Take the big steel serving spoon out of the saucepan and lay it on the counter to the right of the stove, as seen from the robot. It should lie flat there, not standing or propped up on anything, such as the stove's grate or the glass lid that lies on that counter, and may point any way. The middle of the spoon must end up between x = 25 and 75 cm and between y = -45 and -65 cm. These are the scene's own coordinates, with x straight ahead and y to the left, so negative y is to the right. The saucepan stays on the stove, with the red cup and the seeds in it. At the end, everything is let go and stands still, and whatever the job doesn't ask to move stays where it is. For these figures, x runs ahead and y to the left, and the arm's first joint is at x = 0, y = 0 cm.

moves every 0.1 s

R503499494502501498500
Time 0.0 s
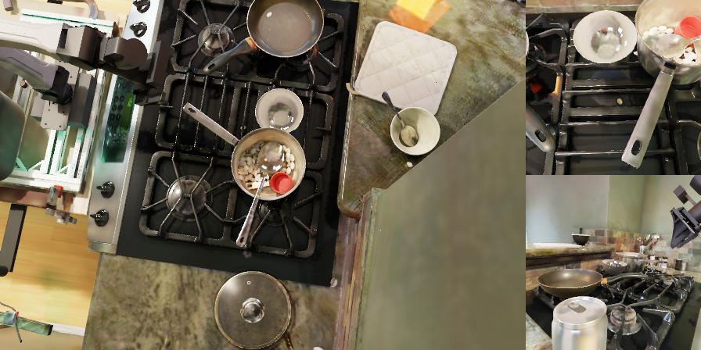C580 R441846366572569490485501401075

R506498488504503495500
R512495477508505491500
R517495468511506487500
R516498475511504489500
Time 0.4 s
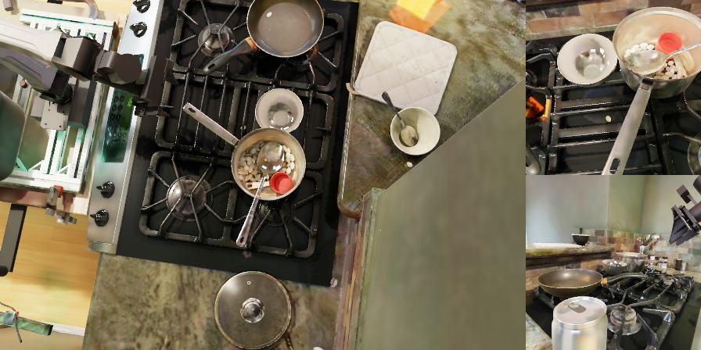C580 R444842356578562487477508403075

R519501477513503488500
R521506477515503489500
R519510482514502491500
R519510476515504490495
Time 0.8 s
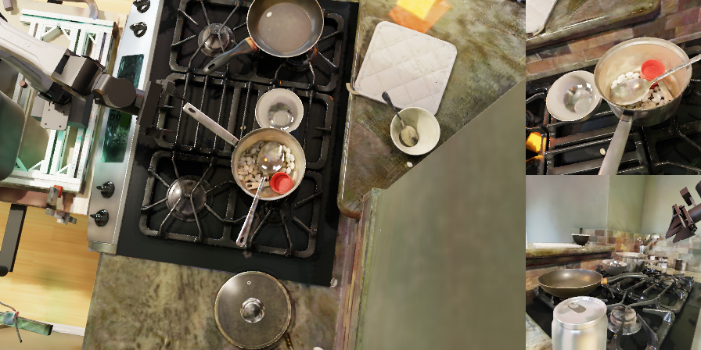C580 R449839347585552487473521406073

R520507475516504488495
R518507479515503490500
R518507475515504489500
R520506474516504487500
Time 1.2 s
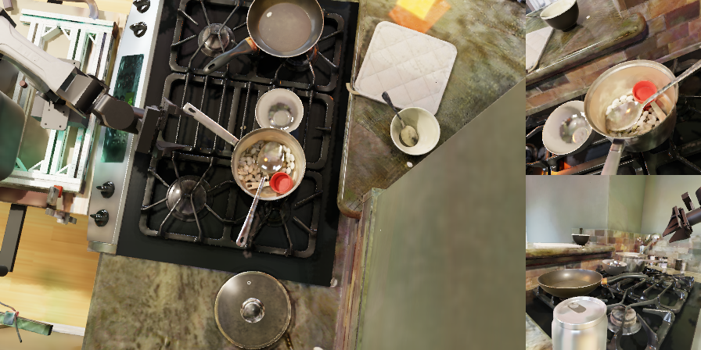C580 R454837337590542487471535411070

R518506478514503489500
R518510474516505488500
R521511473517505487500
R518512478515504489500
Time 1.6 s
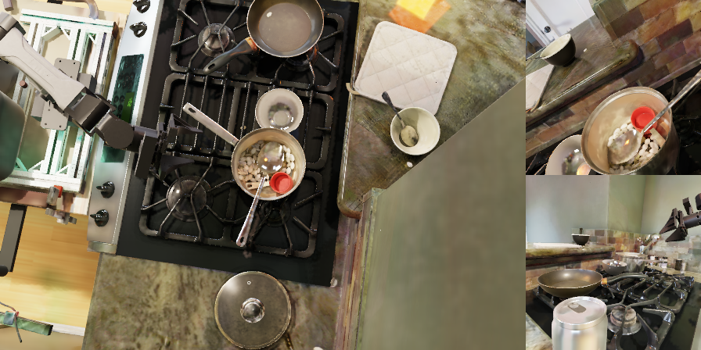C580 R460836327594531485471549418069

R519520475515505489496
R521525476515505488500
R520527477514504488500
R521532474515505488500
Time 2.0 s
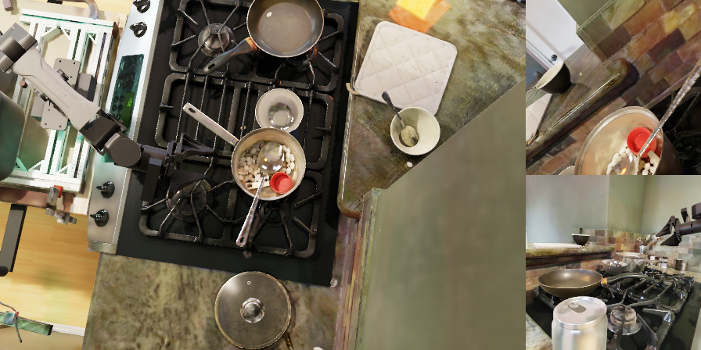C580 R466841319596522482472561426066

R521531473515506487500
R520527475514506487500
R518526477513506487495
R515523479512506489495
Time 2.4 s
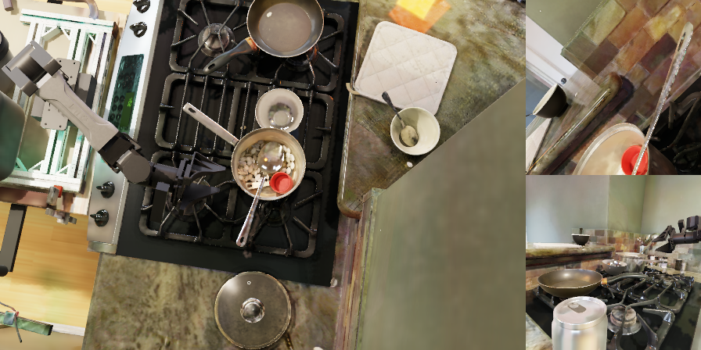C580 R473848311597512479477572435060

R512520480510506490500
R509519482509505492500
R507516483508505493500
R505512487506504495500
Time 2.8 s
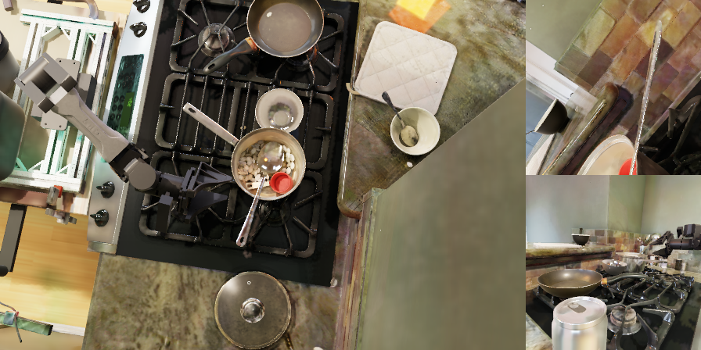C580 R476853307597506476481578441060

R505510488505504496500
R505509488504504496500
R505510487505504497500
R505514487505504498500
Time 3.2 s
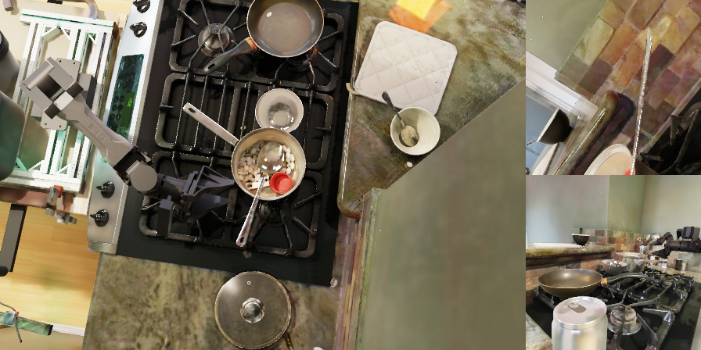C580 R478853305597502474483580443060

R505515488506503498500
R503514489505503498500
R502513491504503499500
R500511493503502500500
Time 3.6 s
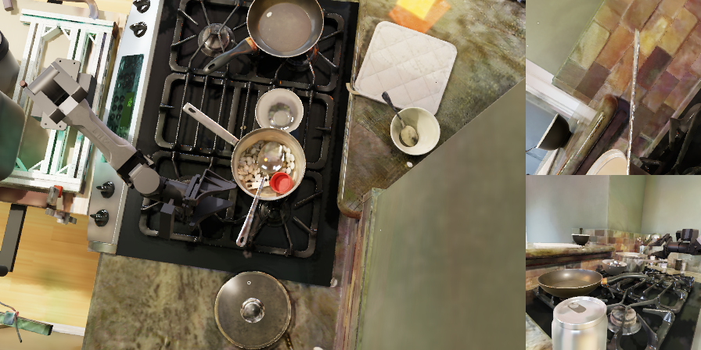C580 R479854304596501473484582445060

R500510494503502500500
R500511494503502501500
R500512494503502501500
R499512495503502502500
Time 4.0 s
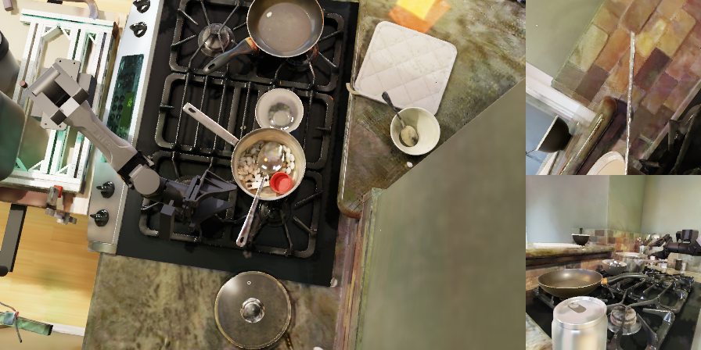C580 R479855303596501472484583446060

R499509497
R499504499
R500502500
R500502501
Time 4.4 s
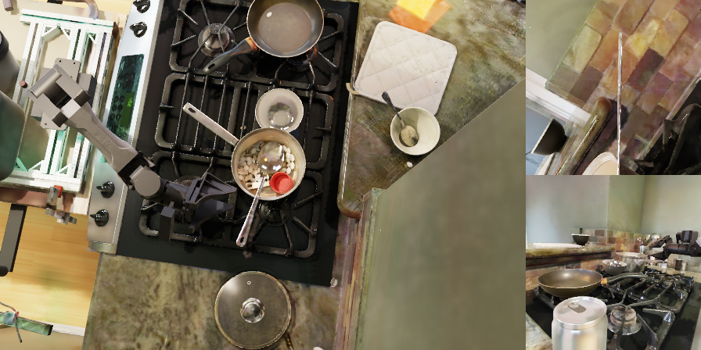C580 R479856302596502471483583447060

R500502501
R500502501
R500502501
R500502501
R500502501
R500502501
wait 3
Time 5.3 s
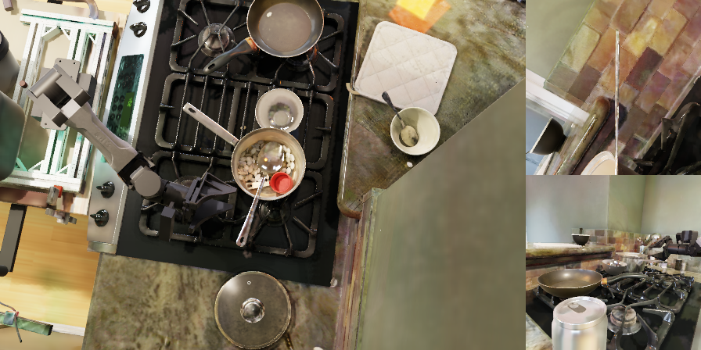C580 R479857302596502471482583448060

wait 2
R509500498
R517501495
R525501491500500500488
R526503492500500500488
R524504496
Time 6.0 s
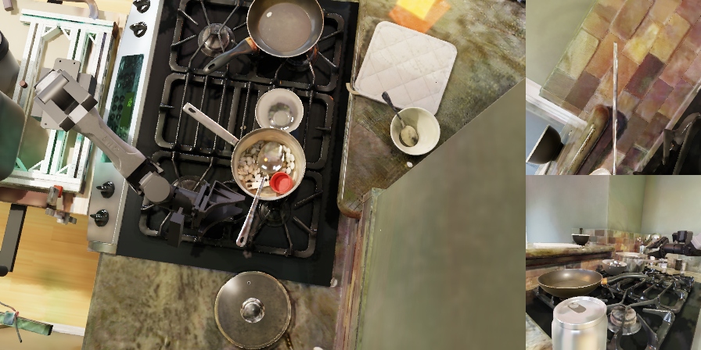C580 R485856299596501471483583447047

R520505497501500501505
R517504497
R512503497
R510502498500500500493
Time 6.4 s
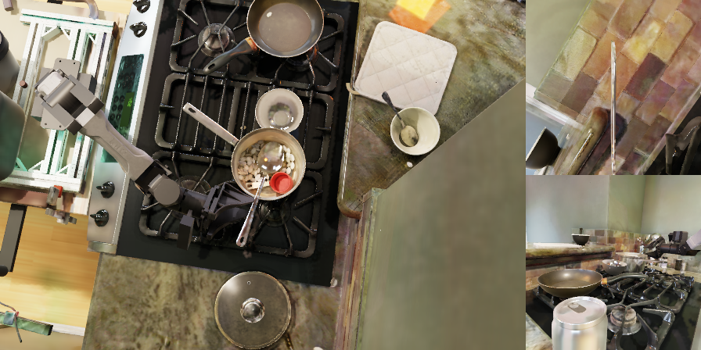C580 R489857297596502471482583447046

R510502499500500500493
R511503499
R512503500
R512502500
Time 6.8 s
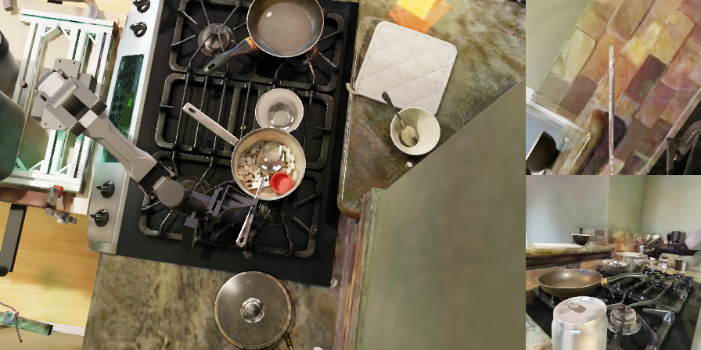C580 R492857296596502470482583447040

R509502500
R506502501
R504503501
R504503502
R504502502
R504502502
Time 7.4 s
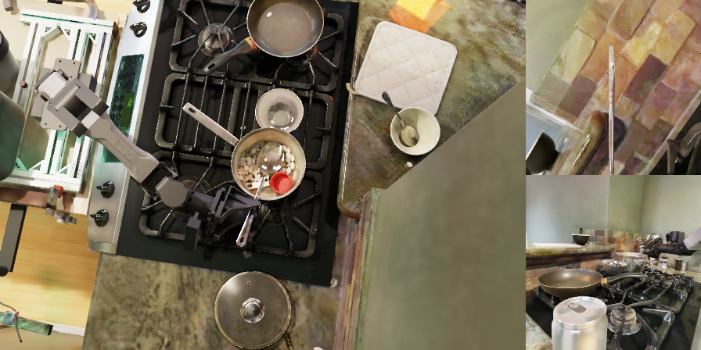C580 R493857296595502470482583448040

R503502502
R502501501
hold
hold
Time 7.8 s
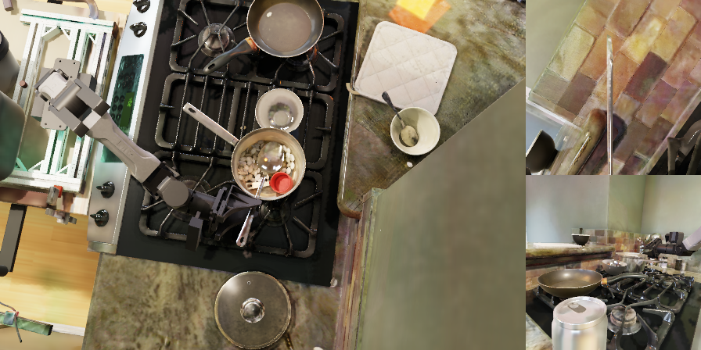C580 R494858297596502471482583448040

R500499499500500500460
R500499500500500500460
R500500500500500500474
hold
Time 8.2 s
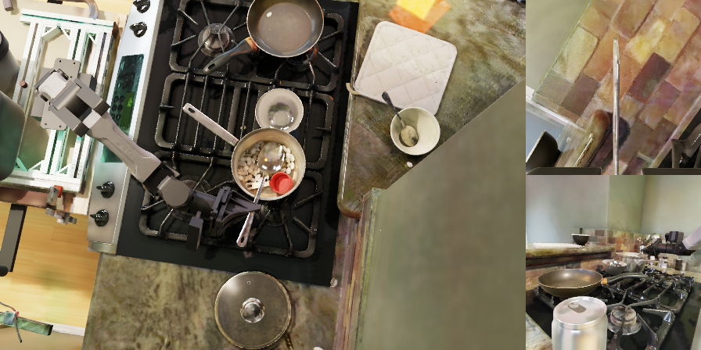C580 R494857297596501471483583447001

R498503499
R498503499
R498503499
R498503499
R499503500
R499502500
R499502500
R499502500
R500502501
R500503501
R499502500
R499502500
R499502500
R500502501
R500502501
R500502501
R499498499501500500500
R499493498502500500500
R498483496506500499500
R498474495510499497500
R497465492515499495500
R496456488519500493500
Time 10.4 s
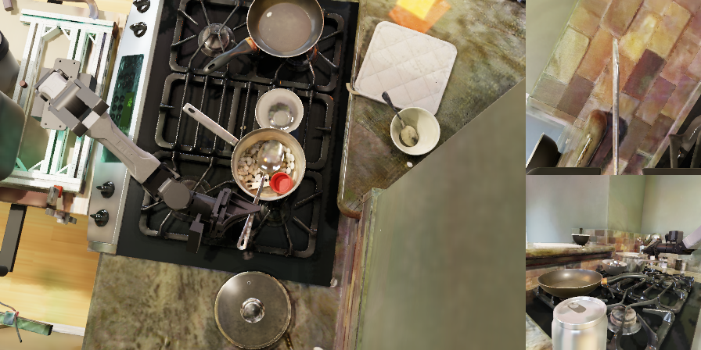C580 R494857296596506471481588456001

R495448485522500490500
R495440486522500487500
R497440490518499487500
R499445496515498488500
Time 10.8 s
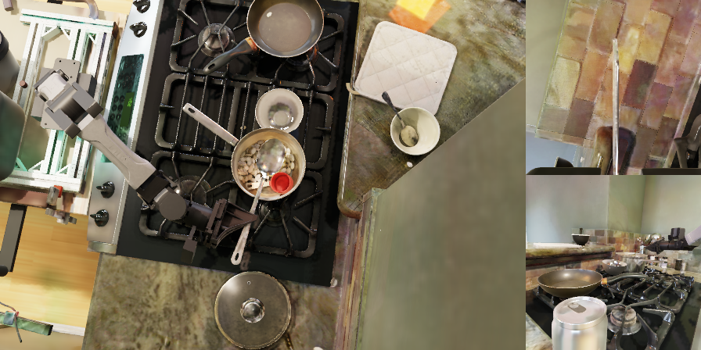C580 R492852290595509469483595475001

R500452501509497489500
R501457504505497490500
R500460504502498491500
R500460503500498492500
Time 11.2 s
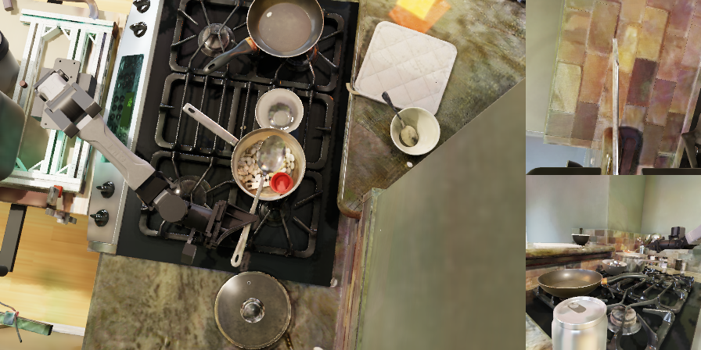C580 R492851290595509470485597482001

R500460502499498492500
R500460502498498492500
R500461502498498492500
R499467502497499493500
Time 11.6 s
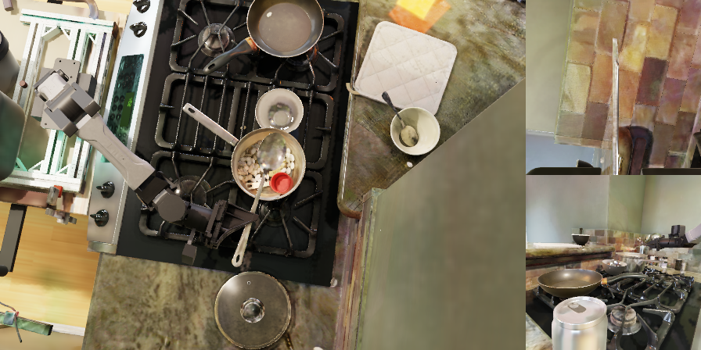C580 R493846290595507471488598484001

R498475502497499495500
R499484501497500497500
R500492499
hold
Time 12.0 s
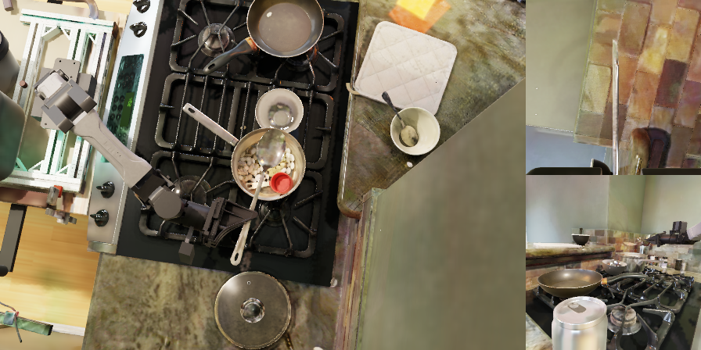C580 R492840291596502471492598482001

R500503499
R500503499
R500504499
R500504499
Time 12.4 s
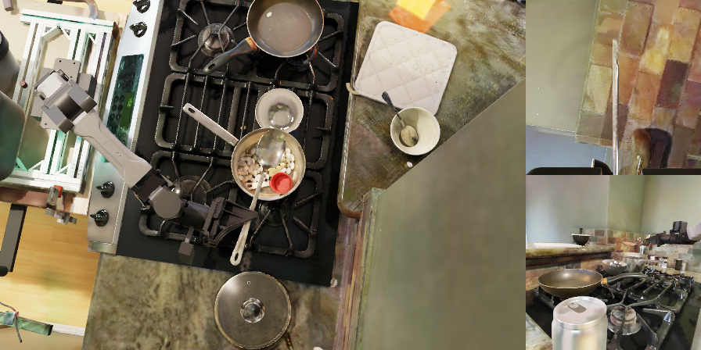C580 R492840291596502471493598481001

R500504499
R500504499
R500504499
R500504499
R500504499
R493506493501503500500
R486507486502505500500
R475511477504509500500
R467512471506512500500
R464508469507513499500
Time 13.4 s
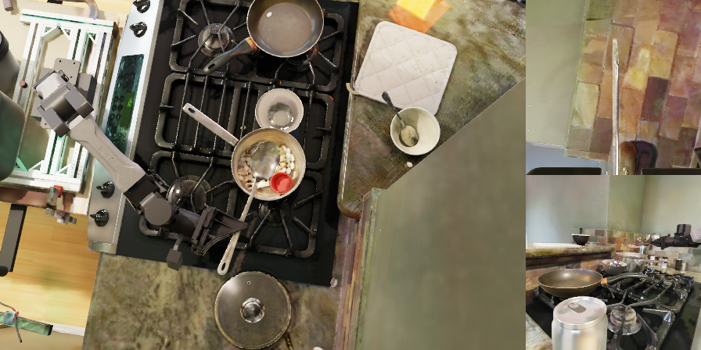C580 R485845283593504464489598484001

R474500478505510498500
R475496480504509497500
R474496479505510496500
R469500476506511497500
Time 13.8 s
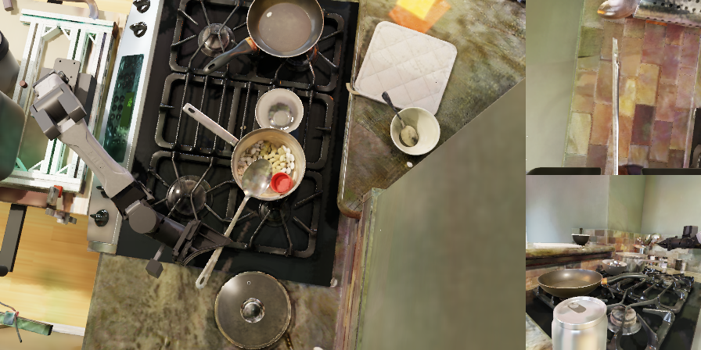C580 R476846275589505454489599488001

R476501481506509497500
R472503477506511498500
R471504477506511497500
R468505475506512497500
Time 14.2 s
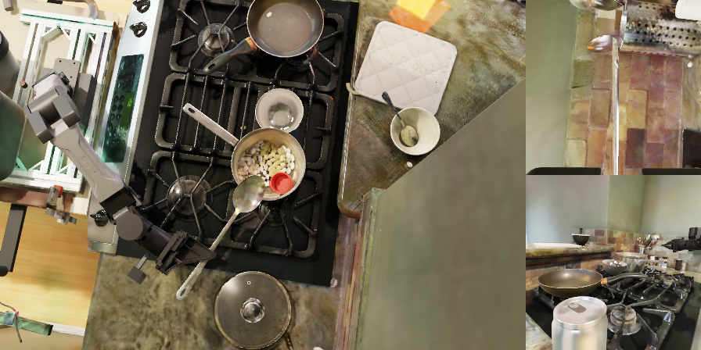C580 R468848267583506445489599494001

R474503480505510497500
R473506479506510498500
R473509479507510499500
R470513478508510500500
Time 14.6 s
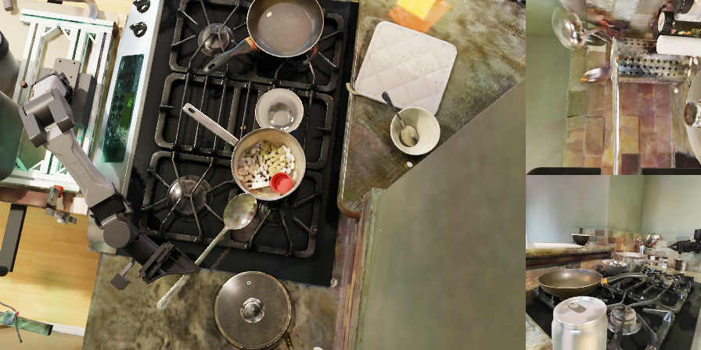C580 R459849259577507437489599498001

R475513483507508500500
R474520482509509502500
R474527483510508503500
R472534481512509504500
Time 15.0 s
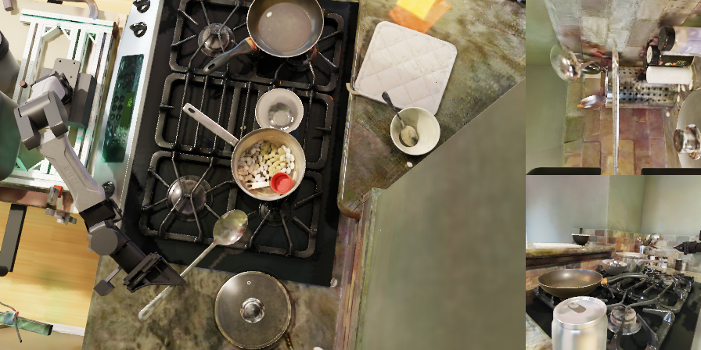C580 R450851252571509430489599501001

R477534485512507504500
R475540483513508505500
R475545482514508505500
R473550479515509506500
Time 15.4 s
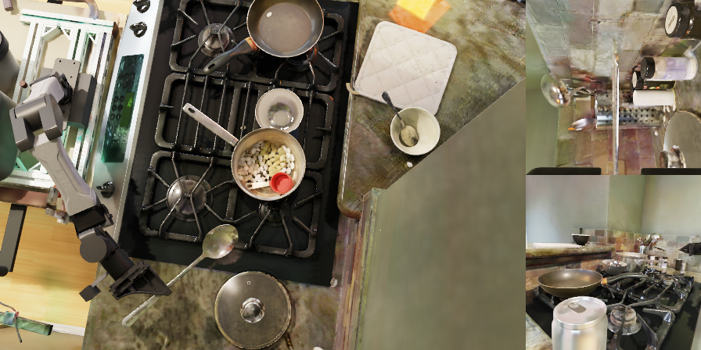C580 R442854246565514425486599506001

R477548482515507505500
R476551480515508506500
R476548479514508506500
R474546477513509506500
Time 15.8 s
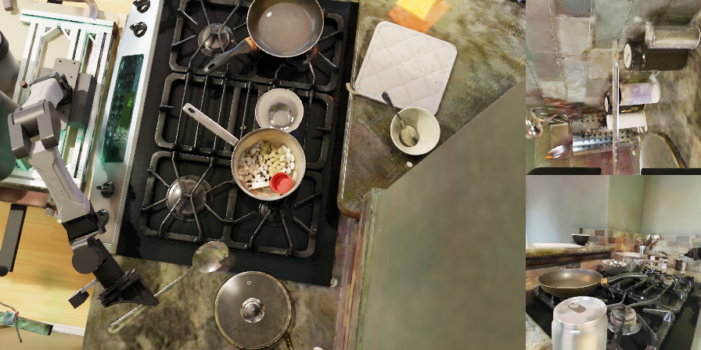C580 R434863240558523422483597516001

R479540481512507505500
R477542481512507505500
R476544480512508506500
R473547478513508506500
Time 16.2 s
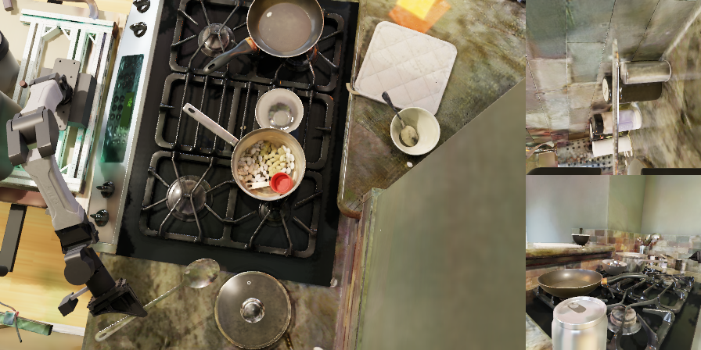C580 R426868233551529419482596523001

R477544483512507506500
R477548484514507507500
R479550486515506507500
R482550487516506507500
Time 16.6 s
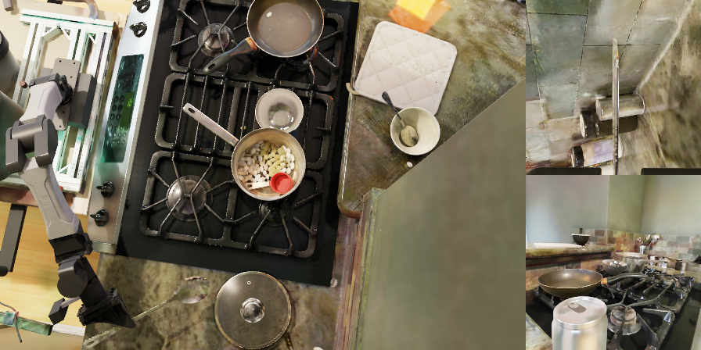C580 R418875227543537418480593531001

R486545493514504506500
R491546499515503506500
R496545502516501506500
R499544503516501506500
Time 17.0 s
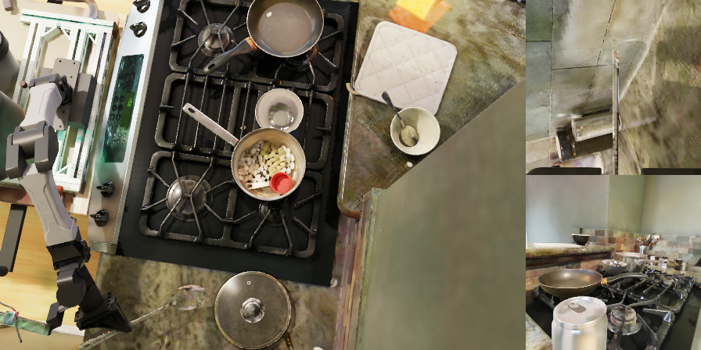C580 R415881224538546420477589540001

R499543504515500506500
R499541506514500506500
R500539507513500505500
R500538507512500505500
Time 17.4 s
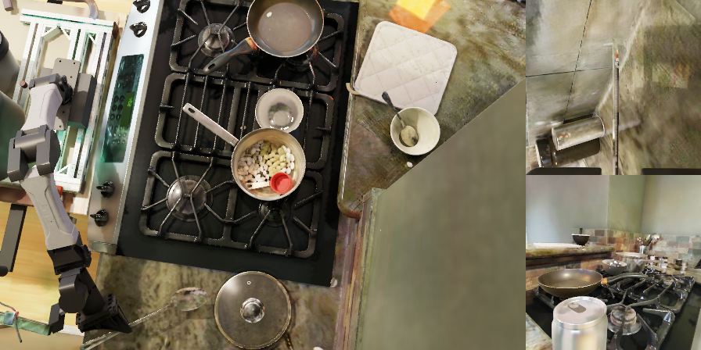C580 R415885224536552423474585546001

R501537507512500504500
R501536506511500504500
R501534506510500504500
R501531507509499503500
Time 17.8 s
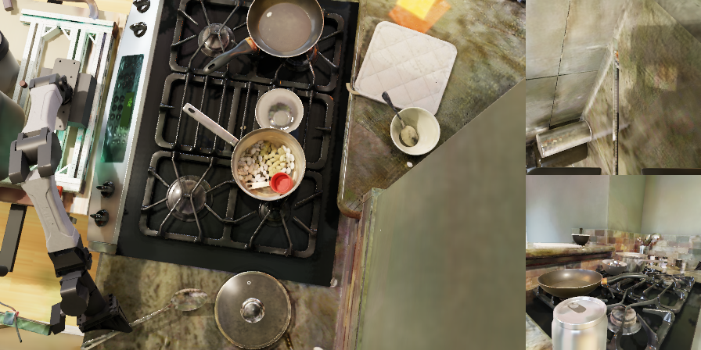C580 R414888224534556425473583550001

R501528507508499503500
R501525506507499502500
R502524506507499502500
R502523505506499502500
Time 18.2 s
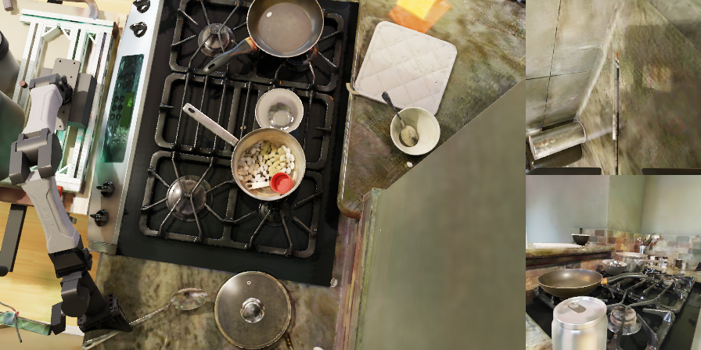C580 R414890224534558426472581551001

R502522505506499501500
R501516505505500501500
R501507503
hold
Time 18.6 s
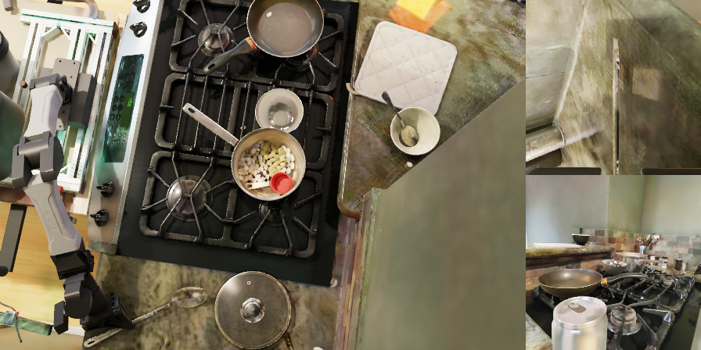C580 R414895225533562429472578555001

hold
hold
hold
R500499500499500500516
R501499500499500500516
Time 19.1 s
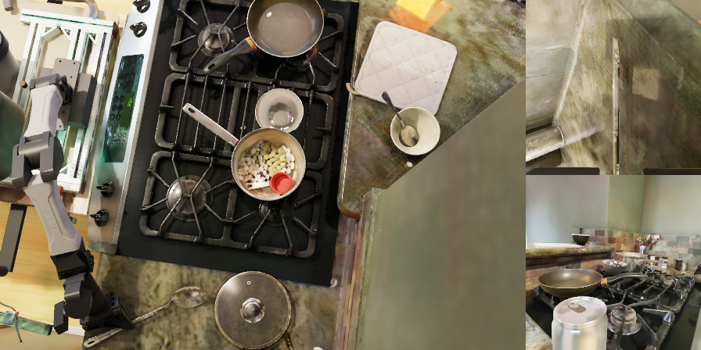C580 R414895225533562429472578555011

R500499500499500500514
hold
hold
hold
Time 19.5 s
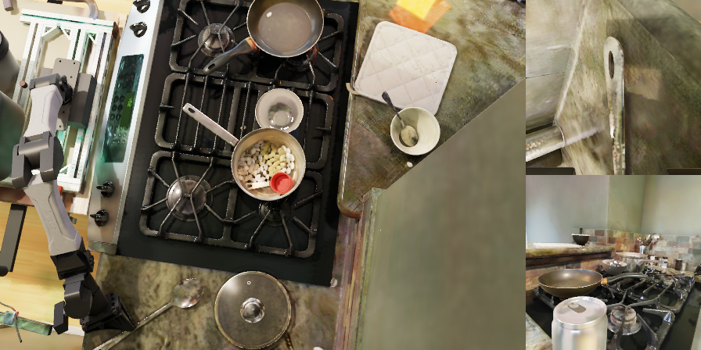C580 R414895225533562429472578555016

hold
R500496502
R499492503500500500500
R497483508500500500509
